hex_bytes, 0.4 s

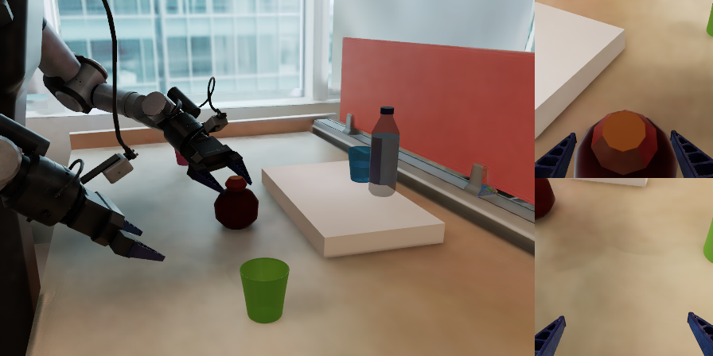R -203 367 787, 68 58 46, 53 5 -84, 103. L -74 371 1102, 66 43 -61, -68 0 -74, 82. Camera 467, 0 31 95, 100 1 0

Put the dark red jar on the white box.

8008008008008008000008067E67FF81680E802B23
